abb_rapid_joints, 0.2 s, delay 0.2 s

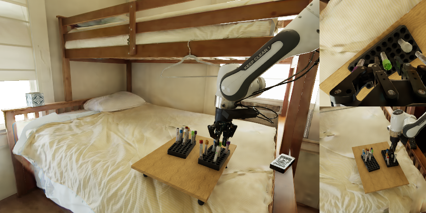R joints -21 4 10 -133 -2 137 18, 507 -101 294, 0 0 -100, 47 88 0, 34. Camera 194 599 617, 69 -69 -22, -70 -71 3
MoveAbsJ [-21.0,3.8,9.6,-132.6,-1.5,137.5,17.8], vmax, fine, tool0;
g_MoveTo 34.2;

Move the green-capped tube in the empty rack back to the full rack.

MoveAbsJ [-21.0,4.1,9.6,-132.0,-1.9,137.1,18.4], vmax, fine, tool0;
g_MoveTo 33.7;
